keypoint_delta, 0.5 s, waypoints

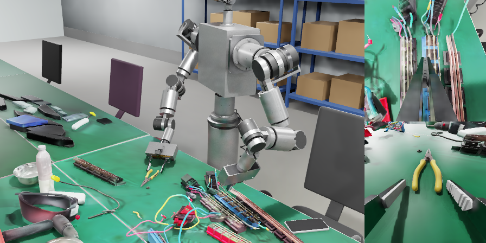R -131 884 1749, -26 48 -84, -95 1 31, 65. L 185 798 1419, -25 84 48, 89 0 45, 0. Camera 899, 0 34 94, 100 0 0

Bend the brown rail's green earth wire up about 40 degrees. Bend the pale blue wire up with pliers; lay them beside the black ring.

R503477505496499502504499500 L500500500
